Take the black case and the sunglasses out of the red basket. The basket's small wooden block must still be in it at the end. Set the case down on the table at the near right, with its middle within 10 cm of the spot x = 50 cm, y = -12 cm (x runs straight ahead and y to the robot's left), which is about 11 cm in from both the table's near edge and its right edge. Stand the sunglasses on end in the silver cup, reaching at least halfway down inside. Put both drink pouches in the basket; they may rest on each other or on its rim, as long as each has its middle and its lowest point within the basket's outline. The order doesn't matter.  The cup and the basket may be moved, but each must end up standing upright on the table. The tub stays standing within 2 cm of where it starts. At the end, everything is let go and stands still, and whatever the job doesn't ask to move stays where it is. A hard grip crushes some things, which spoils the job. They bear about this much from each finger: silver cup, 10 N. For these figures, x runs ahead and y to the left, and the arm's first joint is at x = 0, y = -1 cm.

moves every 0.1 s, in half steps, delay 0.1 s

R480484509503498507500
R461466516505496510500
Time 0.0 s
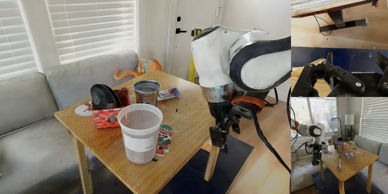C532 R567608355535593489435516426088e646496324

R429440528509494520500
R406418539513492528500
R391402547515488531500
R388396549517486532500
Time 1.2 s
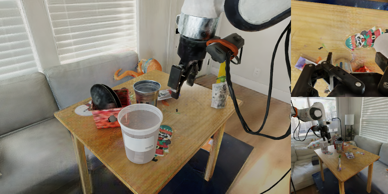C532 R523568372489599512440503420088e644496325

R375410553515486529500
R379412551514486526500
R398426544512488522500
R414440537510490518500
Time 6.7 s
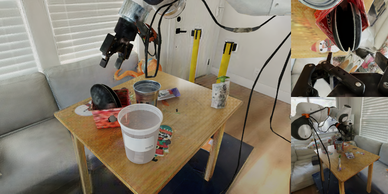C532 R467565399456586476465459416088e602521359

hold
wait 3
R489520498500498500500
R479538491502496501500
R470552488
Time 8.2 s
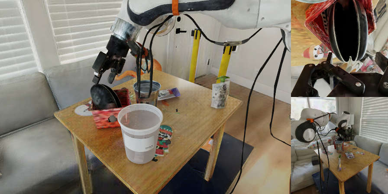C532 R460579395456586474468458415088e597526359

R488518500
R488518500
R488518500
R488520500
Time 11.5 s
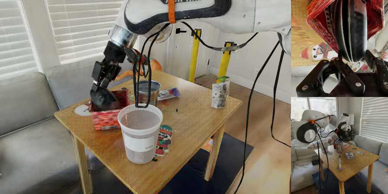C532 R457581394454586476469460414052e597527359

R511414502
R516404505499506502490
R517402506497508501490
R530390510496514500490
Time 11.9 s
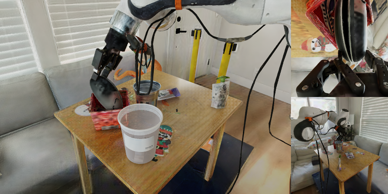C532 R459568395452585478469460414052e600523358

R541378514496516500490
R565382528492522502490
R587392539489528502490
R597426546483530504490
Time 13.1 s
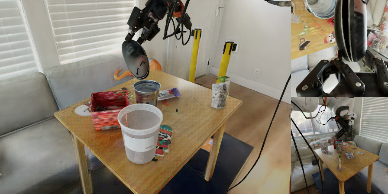C532 R490546412439577482447444436052e624505350

R566498538489520514490
R573500545486522517490
R557498537490518515490
R561498539490518515490
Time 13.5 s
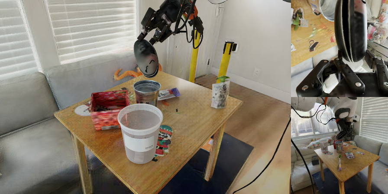C532 R500548418434573483444437445052e630501347

R561498539489520514490
R568500546486522517490
R553496536490518515490
R556498539490518515490
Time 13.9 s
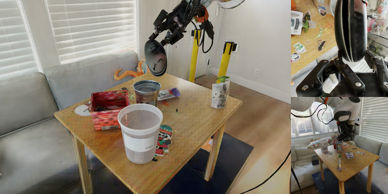C532 R510550424429569485443431455052e635500344

R559498541489520514490
R568502546487522516490
R553498539491518513490
R555502540491516513490
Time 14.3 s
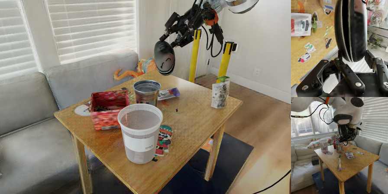C532 R519552430425565488442426465052e639498341

R555504540490518512490
R563508546489520514490
R550502537492516512490
R553508536491514511490
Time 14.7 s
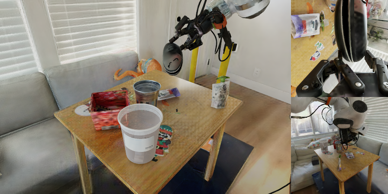C532 R529556435422562491442423474052e642498340

R554512535489514510490
R561520539488516511490
R547510530491510511490
R548518526490508508490
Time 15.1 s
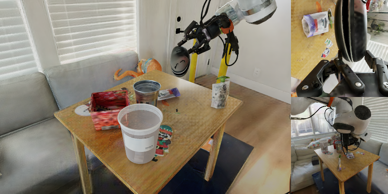C532 R538561440420560494442421483052e643497340

R547524523488506507490
R553534525487506506490
R539522520491504506490
R536530521490502505490
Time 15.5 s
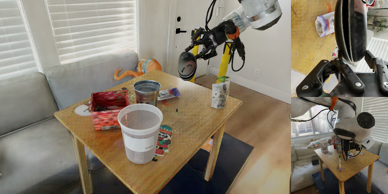C532 R547568442420560493441420490052e645497341

R533540519489502502490
R537554519487500501490
R527542520492500502490
R528548523492498502490
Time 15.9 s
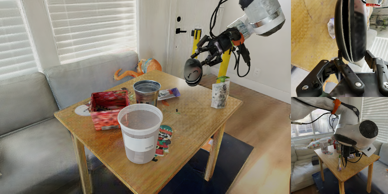C532 R553577443421561491439421495052e645498342

R528552523490498501490
R528550523490498501490
R524550522493498500490
R518546521
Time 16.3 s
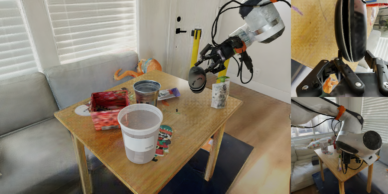C532 R559586444422562489438422498052e644499346

R507530519
R503524518498498503490
R500520519
R499518521
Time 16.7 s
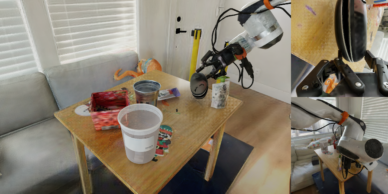C532 R560592444423563487437423499052e643500348

R497514519
R496510521
R493508522
R492508523
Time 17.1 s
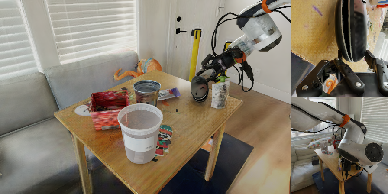C532 R561595443424563486436423499052e643500350

R492510523
R492512523
R492510523
R493508522
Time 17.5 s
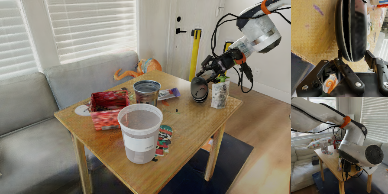C532 R561596444423562486437422499052e643500350

R493508522
R493506522
R493506522
R494506520
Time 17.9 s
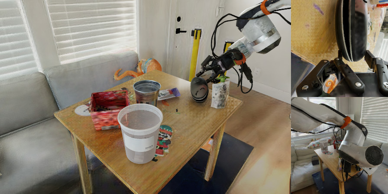C532 R561597444422562486438422499052e642501351

R495504518
R496500514
R496496509
R497494505
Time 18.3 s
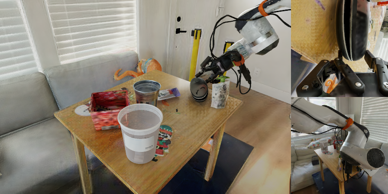C532 R561598446422561487438421499051e642501353

R497494501
R498494499
R498494496
R498494496
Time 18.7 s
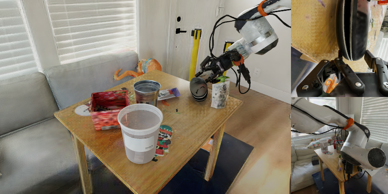C532 R560598447422561487438421499051e641501353

R499496497
R499496497
R501496498
R501496498
R501496498
R501496498
R501496498
R499496497
R499496497
R499498497
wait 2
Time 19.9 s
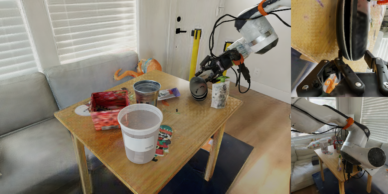C532 R560597447422561487438421499051e641501353

hold
hold
R502500497498500499517
R502500497498500499517
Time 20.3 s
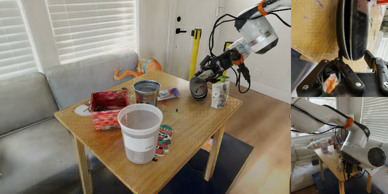C532 R560597447422561487438421499051e641501353

R502500497498500499517
R502502497500500500512
R502502497
R502504497
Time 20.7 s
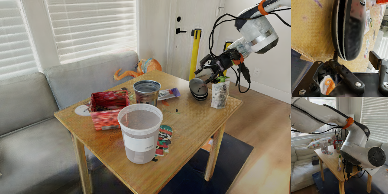C532 R560597447422561487438421500068e642501353

R502502497
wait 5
R515484503
R532466506
R533448497506492494500
R532434487511486490500
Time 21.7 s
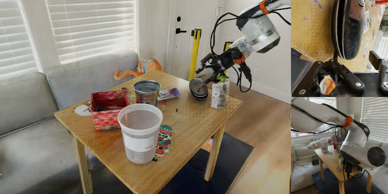C532 R562594446422561487438421498068e643500350

R508432469518478483500
R487432458523474479500
R467438448528470475500
R456442446531468475500
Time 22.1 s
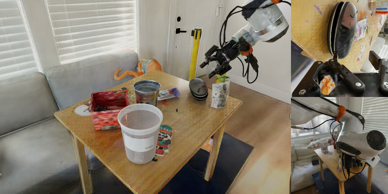C532 R563584440429569485433428481068e645498343

R453446448532468473500
R454448454533468474500
R448448455535470472500
R443446456536470473500
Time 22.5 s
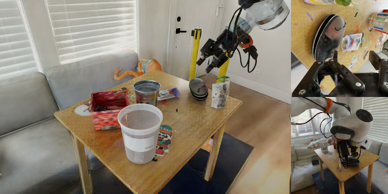C532 R556575430442580485431442458068e647496335

R437448457534472477500
R435450461530474479500
R441458469526480481500
R436462473524482482500
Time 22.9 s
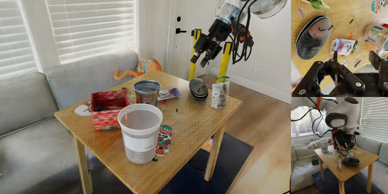C532 R547568420453588490433457439068e647496330

R431464474522484484500
R425462473521484485500
R439472484516488489500
R433478485514488490500
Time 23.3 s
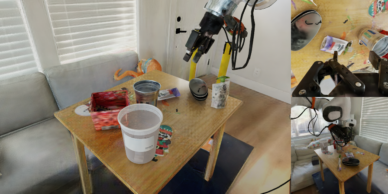C532 R538562413461592495437469429068e646496329

R428484487514488490500
R414486482515486488500
R427492488511490490500
R419498488512490489500
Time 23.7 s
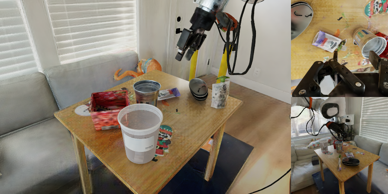C532 R529560408465594500441478423068e643496330

R416504491513488487500
R403508485516486486500
R418508490511488490500
R416512491511488490500
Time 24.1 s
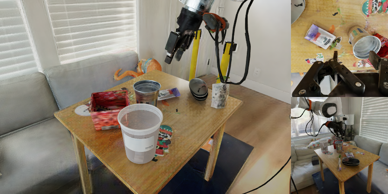C532 R519560403471596505445487417068e639497333

R412516493511488490500
R402520489515486488500
R417518492510488492500
R414522490510488492500
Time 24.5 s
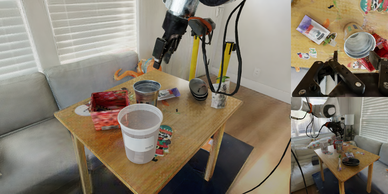C532 R509563399475596509451496413068e633499337

R413524491511488490500
R403528488515486488500
R417524492509490489500
R416528491509488489500
